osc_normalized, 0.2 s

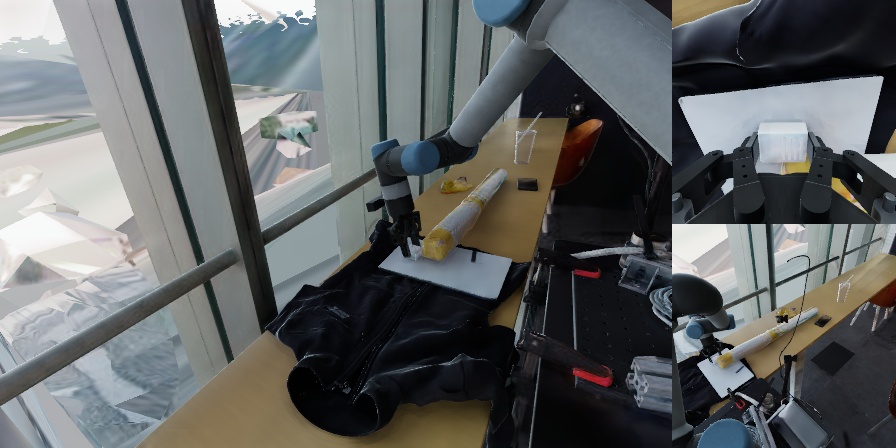R 597 -184 42, -28 2 -96, -9 -100 0, 47. Camera 265 581 510, 56 -72 -42, -81 -58 -9

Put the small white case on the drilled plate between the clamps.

[0.007, -0.004, 0.051, 0.000, 0.000, 0.000, 0.85]
